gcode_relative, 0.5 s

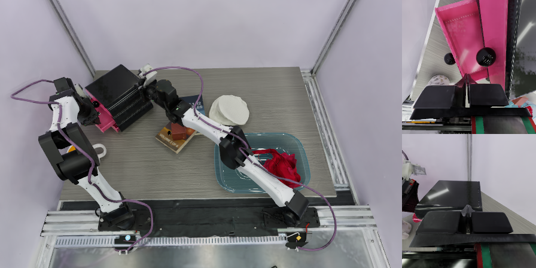R 499 283 200, 64 76 5, 77 -64 -1, 0. L 381 451 121, 45 5 -89, 49 -85 20, 0. Camera -182 17 951, 51 0 -86, -1 -100 -1

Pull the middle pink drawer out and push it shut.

T1 G91 G1 X-0.4 Y-0.2 Z0.1
T2 G91 G1 X-7.5 Y8.1 Z-0.6 A1.4 B4.3 C-3.5 S0.0
